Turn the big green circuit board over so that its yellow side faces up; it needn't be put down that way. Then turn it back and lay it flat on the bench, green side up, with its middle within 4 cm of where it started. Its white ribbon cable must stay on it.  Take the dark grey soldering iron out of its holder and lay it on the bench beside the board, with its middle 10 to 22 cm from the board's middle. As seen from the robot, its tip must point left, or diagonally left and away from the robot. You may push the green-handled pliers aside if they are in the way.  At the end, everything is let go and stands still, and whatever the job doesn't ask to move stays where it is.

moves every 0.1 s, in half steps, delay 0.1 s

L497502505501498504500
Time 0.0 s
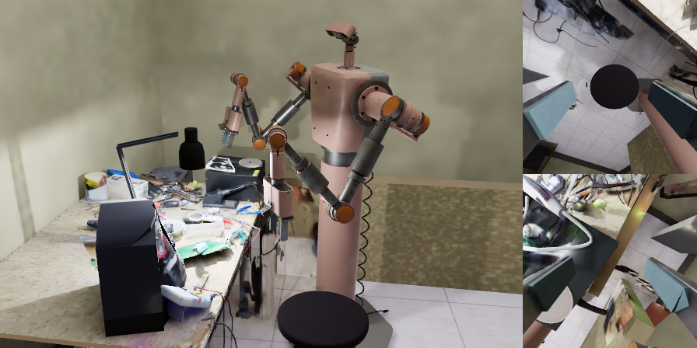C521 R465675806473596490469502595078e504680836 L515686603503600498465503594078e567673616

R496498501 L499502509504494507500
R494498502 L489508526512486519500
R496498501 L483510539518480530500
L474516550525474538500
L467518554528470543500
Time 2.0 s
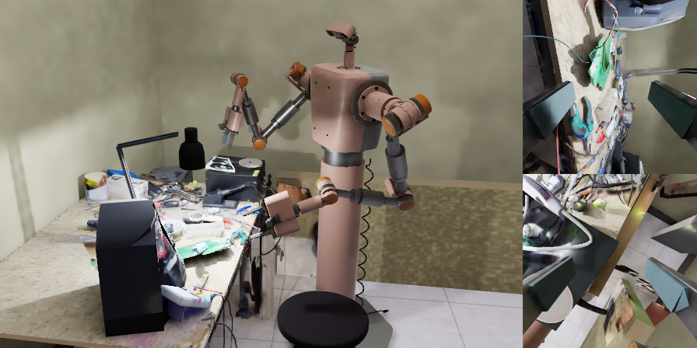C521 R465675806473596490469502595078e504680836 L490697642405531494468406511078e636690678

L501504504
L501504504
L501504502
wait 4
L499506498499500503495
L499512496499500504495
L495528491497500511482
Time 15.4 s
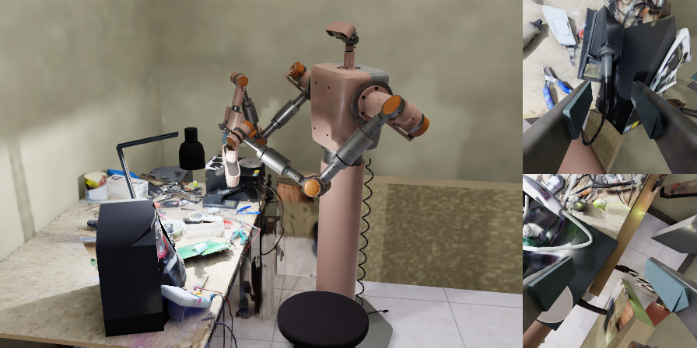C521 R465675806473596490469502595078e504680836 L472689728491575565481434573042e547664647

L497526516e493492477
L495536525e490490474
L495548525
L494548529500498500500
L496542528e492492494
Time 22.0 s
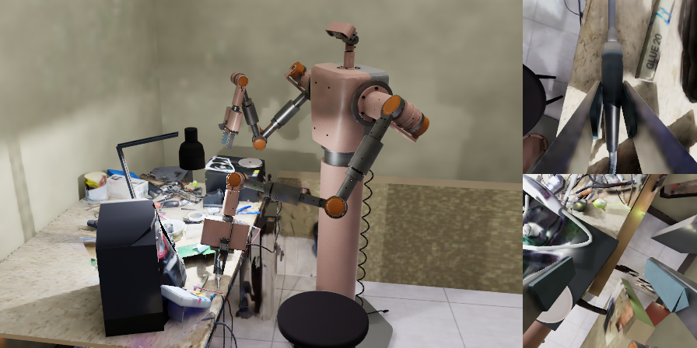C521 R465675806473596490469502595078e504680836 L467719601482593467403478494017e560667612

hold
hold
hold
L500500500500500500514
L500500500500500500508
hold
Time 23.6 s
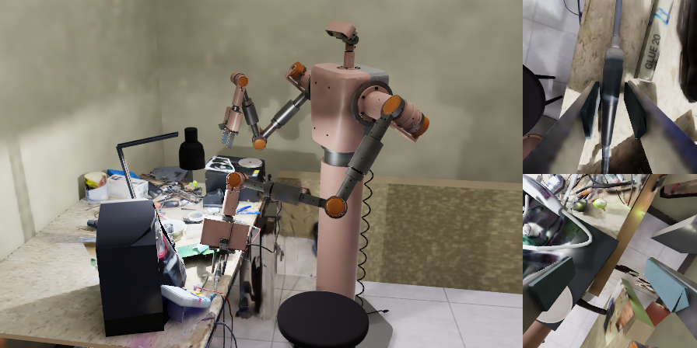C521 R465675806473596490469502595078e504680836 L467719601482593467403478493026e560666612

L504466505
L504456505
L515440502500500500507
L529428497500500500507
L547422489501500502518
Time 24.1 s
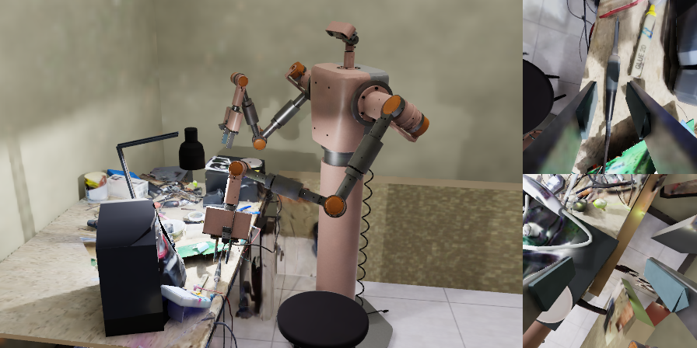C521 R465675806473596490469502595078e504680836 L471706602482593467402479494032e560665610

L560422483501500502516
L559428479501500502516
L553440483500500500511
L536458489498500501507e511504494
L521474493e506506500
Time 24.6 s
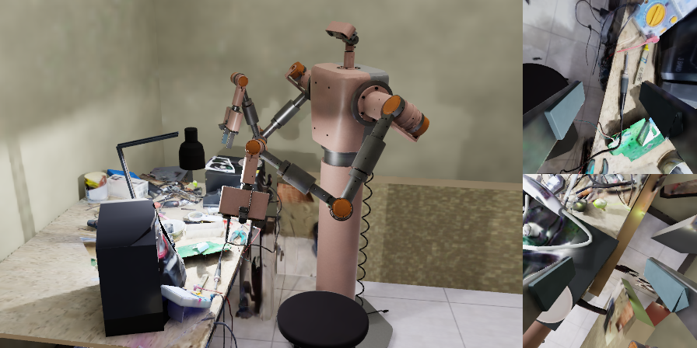C521 R465675806473596490469502595078e504680836 L483691599482593467403478494060e564665604

L510490497
hold
hold
hold
hold
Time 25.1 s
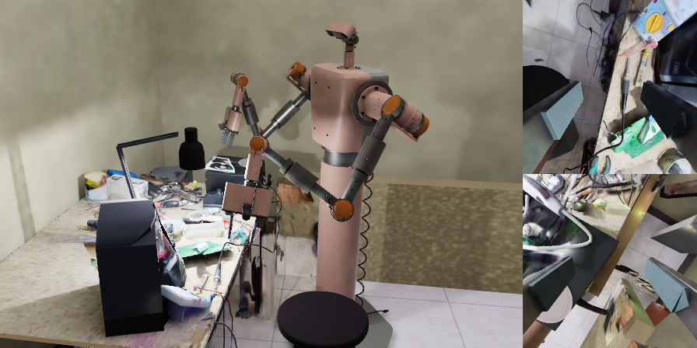C521 R465675806473596490469502595078e504680836 L485688598481592467403478494063e565665604

hold
hold
hold
hold
hold
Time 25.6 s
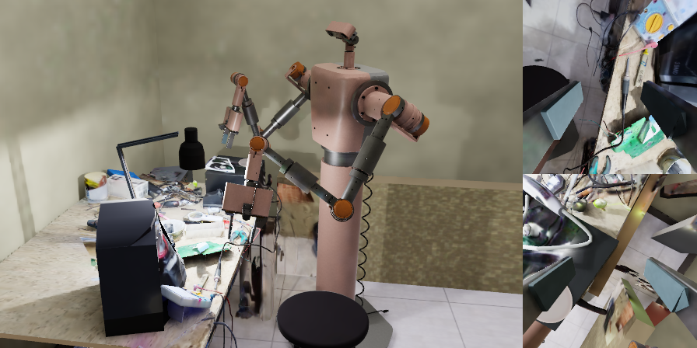C521 R465675806473596490469502595078e504680836 L485688598481592467403478494063e565665604

hold
hold
hold
hold
hold
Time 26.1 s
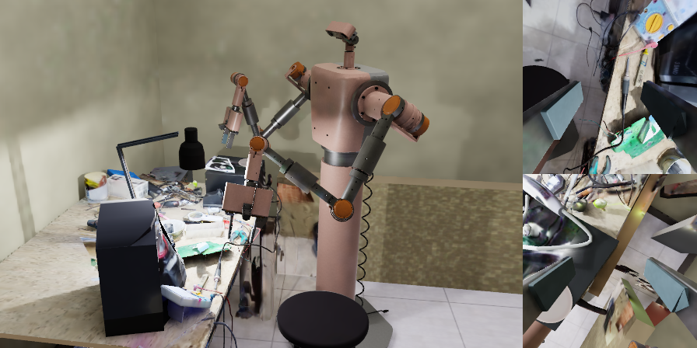C521 R465675806473596490469502595078e504680836 L485688598481592467403478494063e565665604

done
